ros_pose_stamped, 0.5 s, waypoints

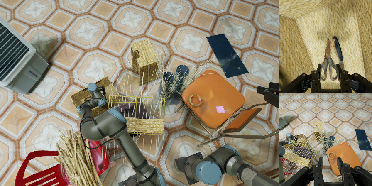R 279 -332 1067, 60 0 -80, -1 -100 0, 40. L 821 339 137, 13 10 -99, -99 5 -13, 40. Camera 241 98 1487, 33 -11 -94, -32 -95 0
right_pose: {position: {x: 0.2792, y: -0.3324, z: 1.0669}, orientation: {x: -0.949, y: 0.003, z: -0.317, w: 0.000}}
right_gripper: {position: 0.0400}
left_pose: {position: {x: 0.8211, y: 0.3388, z: 0.1369}, orientation: {x: -0.687, y: 0.721, z: -0.009, w: 0.083}}
left_gripper: {position: 0.0399}

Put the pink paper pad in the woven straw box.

right_pose: {position: {x: 0.2790, y: -0.3325, z: 1.0670}, orientation: {x: -0.948, y: 0.003, z: -0.317, w: 0.000}}
right_gripper: {position: 0.0404}
left_pose: {position: {x: 0.8080, y: 0.3092, z: 0.3282}, orientation: {x: -0.703, y: 0.706, z: -0.013, w: 0.084}}
left_gripper: {position: 0.0398}
